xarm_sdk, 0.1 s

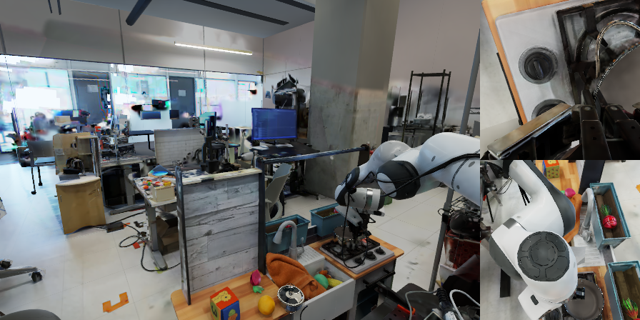R 643 -403 254, 10 -2 -99, 97 -20 10, 7. Camera 8 585 886, 85 -47 -22, -49 -87 0
arm.set_servo_cartesian([642.8, -403.3, 253.8, 174.2, 0.2, 78.2])
arm.set_gripper_position(67)

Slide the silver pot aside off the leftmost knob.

arm.set_servo_cartesian([644.0, -402.1, 255.9, 174.1, 0.2, 78.3])
arm.set_gripper_position(305)
